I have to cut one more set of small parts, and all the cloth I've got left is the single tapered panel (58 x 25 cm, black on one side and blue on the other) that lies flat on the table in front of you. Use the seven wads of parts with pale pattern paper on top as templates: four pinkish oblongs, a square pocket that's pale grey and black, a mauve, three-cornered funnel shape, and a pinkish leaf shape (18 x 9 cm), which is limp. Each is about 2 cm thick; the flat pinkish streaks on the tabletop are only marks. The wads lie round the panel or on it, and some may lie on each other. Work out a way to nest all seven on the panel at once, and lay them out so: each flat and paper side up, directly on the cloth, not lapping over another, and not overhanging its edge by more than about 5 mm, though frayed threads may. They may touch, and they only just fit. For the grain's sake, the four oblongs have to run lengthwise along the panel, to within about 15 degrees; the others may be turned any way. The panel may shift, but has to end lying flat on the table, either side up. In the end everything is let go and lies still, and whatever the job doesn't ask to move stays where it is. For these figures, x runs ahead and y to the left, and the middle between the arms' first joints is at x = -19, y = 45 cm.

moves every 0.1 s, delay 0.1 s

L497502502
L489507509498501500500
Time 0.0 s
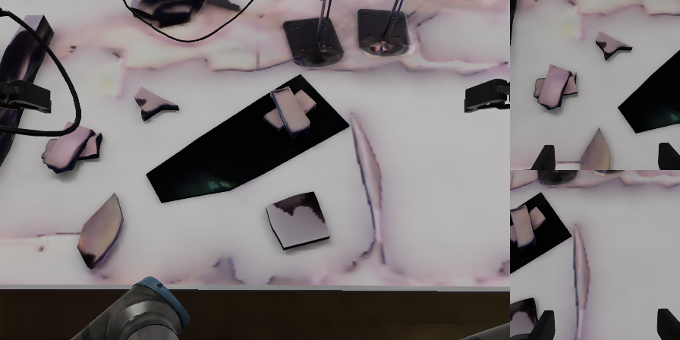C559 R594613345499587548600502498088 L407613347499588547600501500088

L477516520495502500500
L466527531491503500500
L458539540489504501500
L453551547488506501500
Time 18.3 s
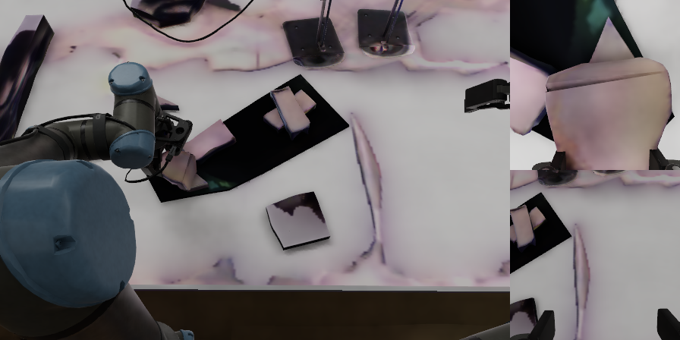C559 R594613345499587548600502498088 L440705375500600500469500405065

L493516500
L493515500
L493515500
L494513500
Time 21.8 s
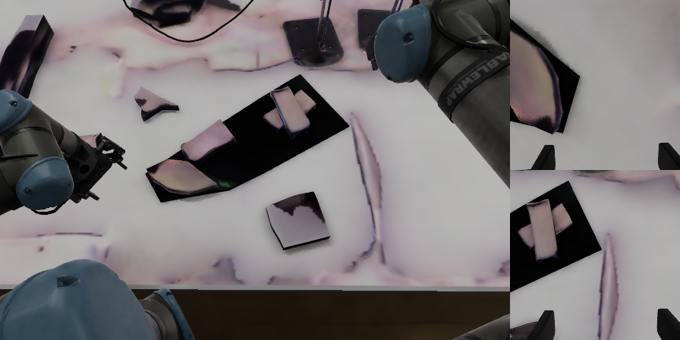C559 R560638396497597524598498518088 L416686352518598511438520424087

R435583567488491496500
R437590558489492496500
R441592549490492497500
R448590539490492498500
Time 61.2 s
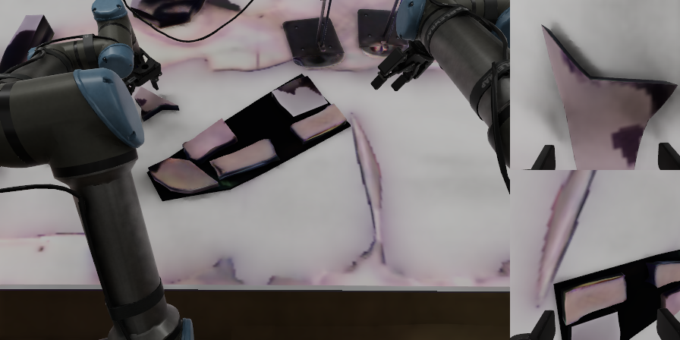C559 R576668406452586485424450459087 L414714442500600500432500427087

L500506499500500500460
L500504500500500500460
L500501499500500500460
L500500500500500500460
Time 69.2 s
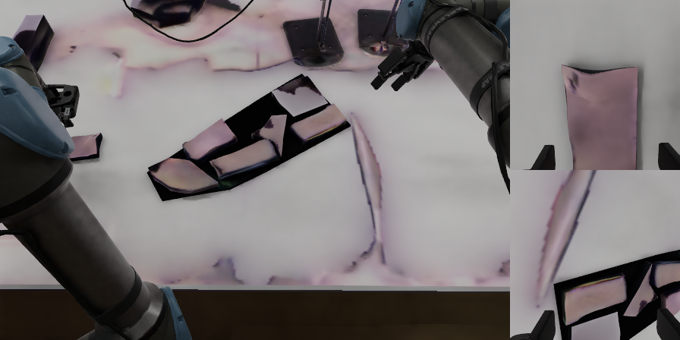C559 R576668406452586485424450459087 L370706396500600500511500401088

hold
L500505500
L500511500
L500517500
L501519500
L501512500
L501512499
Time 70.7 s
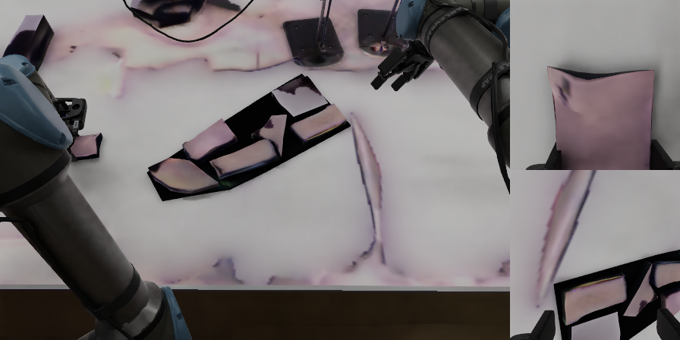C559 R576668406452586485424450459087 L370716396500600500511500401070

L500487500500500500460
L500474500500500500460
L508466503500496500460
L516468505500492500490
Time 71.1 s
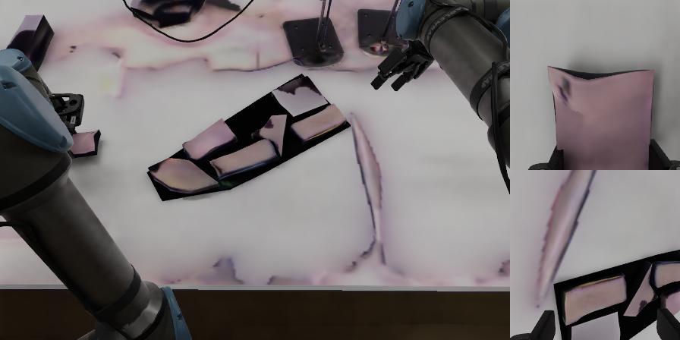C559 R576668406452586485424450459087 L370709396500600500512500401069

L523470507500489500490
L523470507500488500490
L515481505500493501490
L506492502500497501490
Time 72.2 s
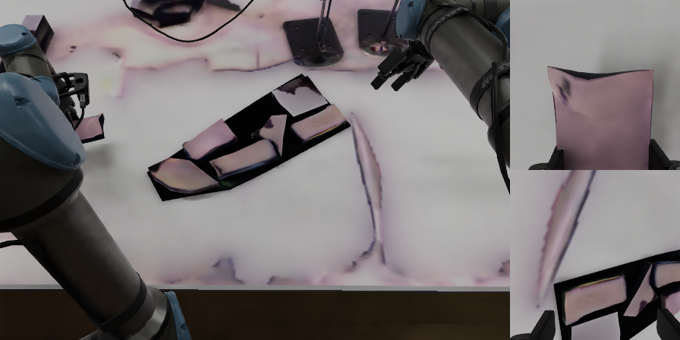C559 R576668406452586485424450459087 L382699400500600500527500404069

L552501537500495499490
L570502545500494499490
L587503549500492500490
L601504548500492500490
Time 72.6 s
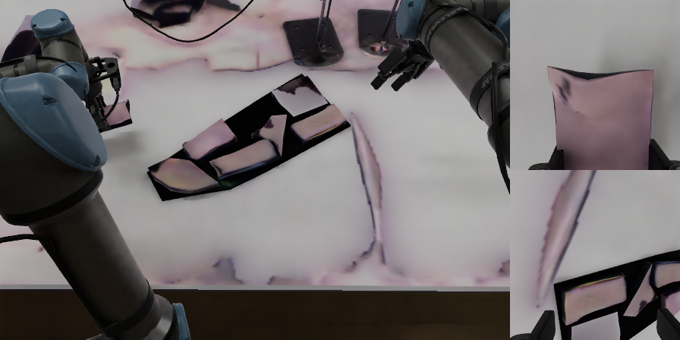C559 R576668406452586485424450459087 L404699413500600500534500406069

L613505544499491500490
L621506537499491500490
L626507528499491500490
L625507518500492500490
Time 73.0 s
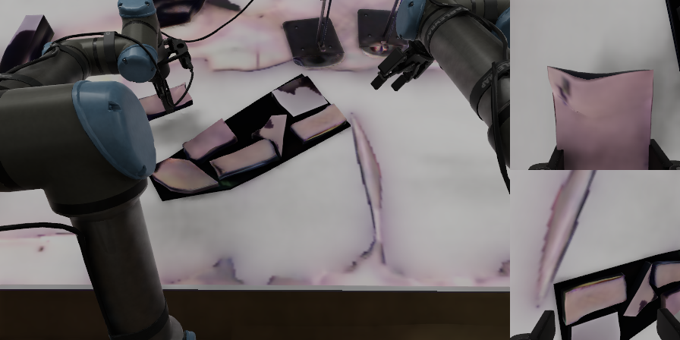C559 R576668406452586485424450459087 L453701427500600500545500411069

L619508509500492500490
L608508501500493500490
L591507496500494500490
L570505494500495500490
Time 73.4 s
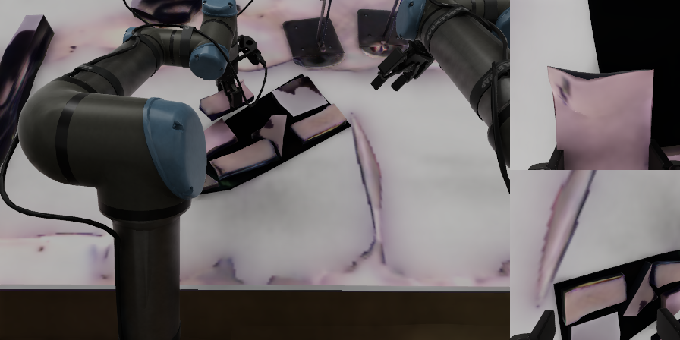C559 R576668406452586485424450459087 L488703427500600500552500415069

L543504495500497500490
L518503497
L504502499
hold
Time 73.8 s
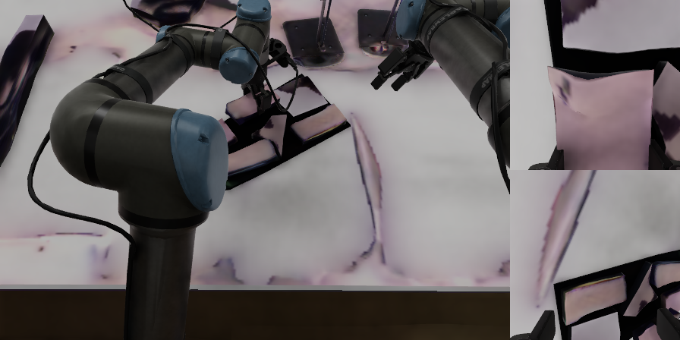C559 R576668406452586485424450459087 L498704425500600501554500416069

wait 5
L500507500
L500512500
L500517500
L500517499
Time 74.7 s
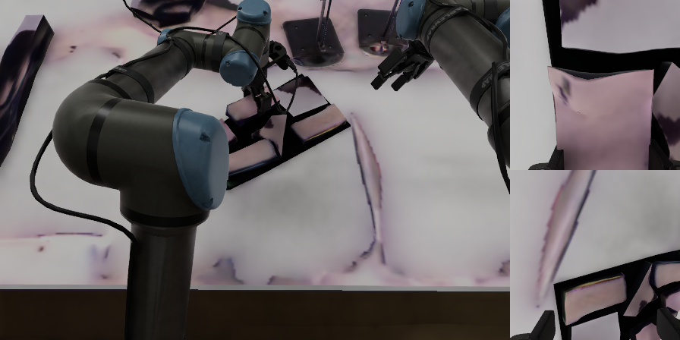C559 R576668406452586485424450459087 L498707425500600500554500416069

L500518499
L500517499
L500514500
L500511500
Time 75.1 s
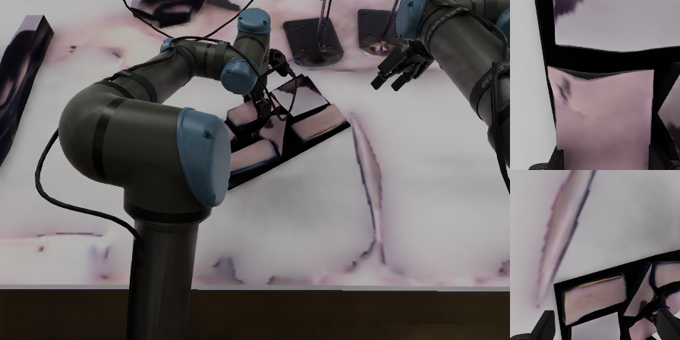C559 R576668406452586485424450459087 L498713425500600500554500416069

L500509500
L500507499499500500514
L500504499499500500509
L500501499500500500509
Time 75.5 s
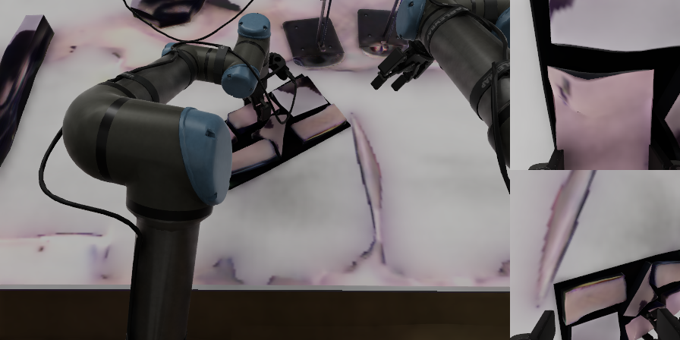C559 R576668406452586485424450459087 L498715425500600500554500416073

L500498500
L500481500
L500463500
L482454491500500500510
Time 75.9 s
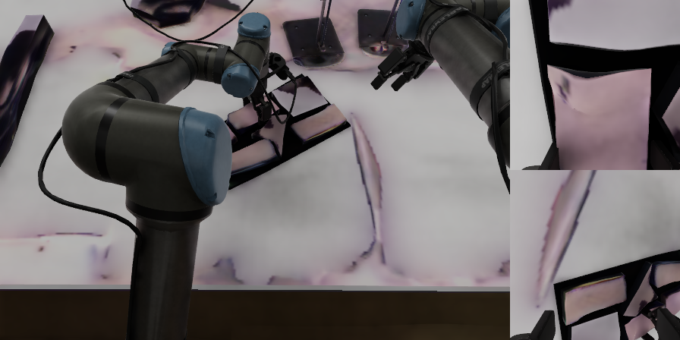C559 R576668406452586485424450459087 L498710425500600500554500416077

L463458482500500500510
L449461475500500500510
L449462475
L449462475
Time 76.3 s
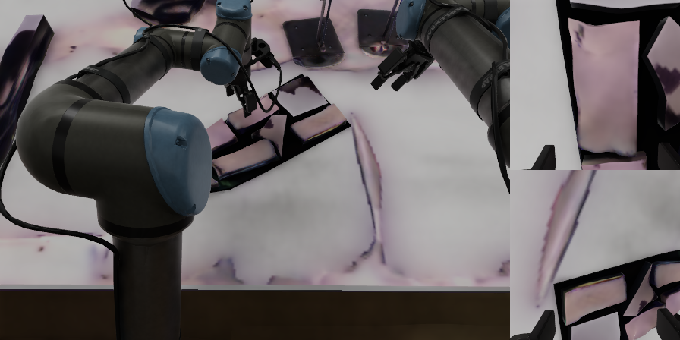C559 R576668406452586485424450459087 L483696418500600500554500416087

L449462475
L468476484
L486489493
hold
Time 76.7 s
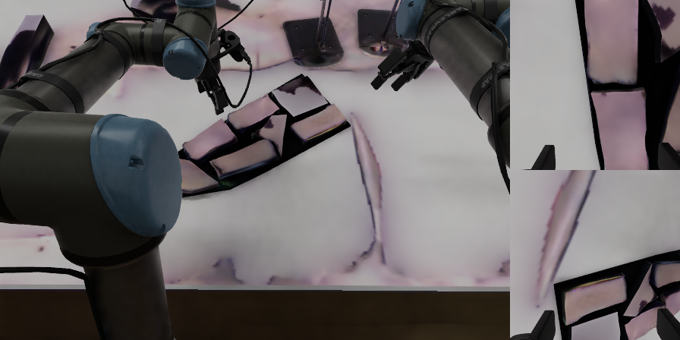C559 R576668406452586485424450459087 L470687412500600500555500416087

hold
hold
hold
hold
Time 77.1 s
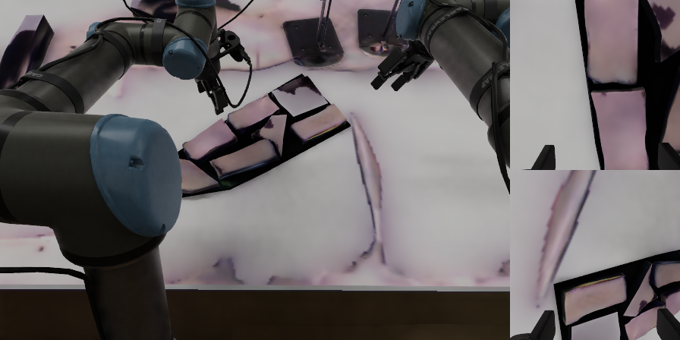C559 R576668406452586485424450459087 L470687412500600500554500416087

hold
hold
hold
hold
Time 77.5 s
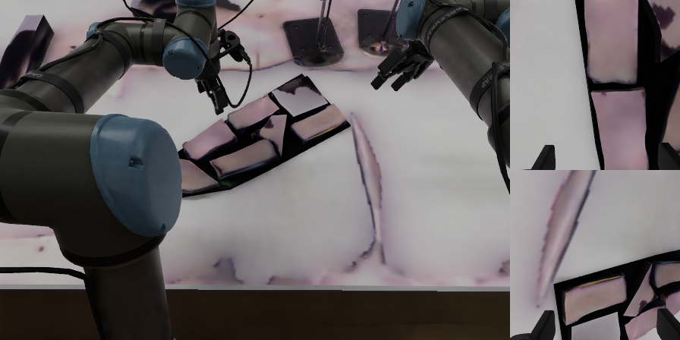C559 R576668406452586485424450459087 L470687412500600500554500416087

hold
hold
hold
hold
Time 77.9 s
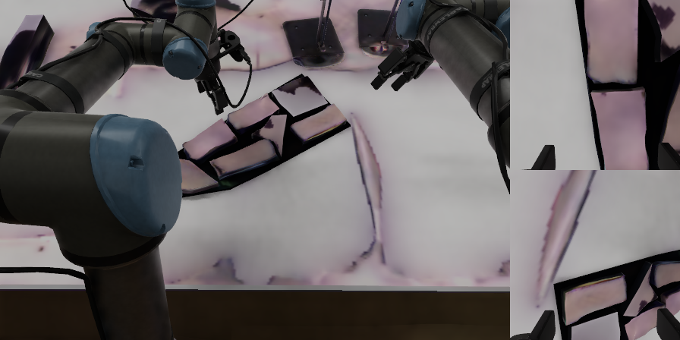C559 R576668406452586485424450459087 L470687412500600500554500416087

done
